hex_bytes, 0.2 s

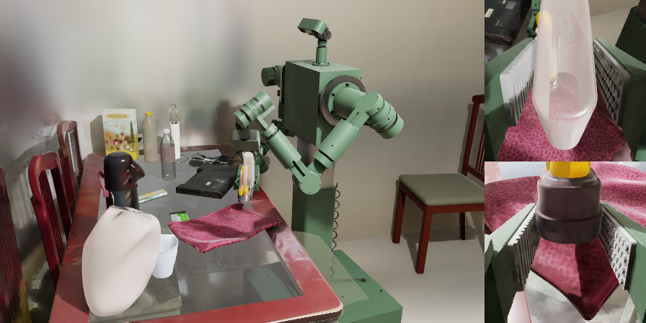R 10 814 1818, -11 20 -97, -99 0 11, 40. L 25 591 1666, 8 63 77, 99 0 -10, 37. Camera 878, 0 34 94, 100 0 0

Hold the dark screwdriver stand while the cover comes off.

800800800800800800A7376B80F840800800800B01
